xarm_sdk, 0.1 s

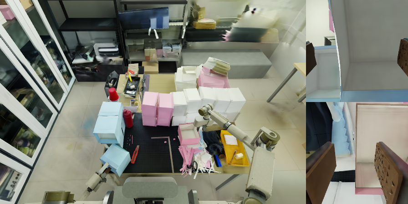R 609 -403 171, 0 0 -100, -9 100 0, 38. L 322 321 130, 85 -53 -1, 0 3 -100, 83. Camera -59 -9 1301, 65 0 -76, 0 -100 0
right.set_servo_cartesian([608.8, -403.2, 171.0, -179.9, 0.0, -174.8])
right.set_gripper_position(384)
left.set_servo_cartesian([322.4, 320.5, 129.7, -90.7, 1.3, -122.3])
left.set_gripper_position(838)

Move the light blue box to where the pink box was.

right.set_servo_cartesian([608.8, -403.2, 170.9, -179.9, 0.0, -174.7])
right.set_gripper_position(381)
left.set_servo_cartesian([378.3, 290.6, 152.8, -90.0, 0.3, -120.3])
left.set_gripper_position(847)
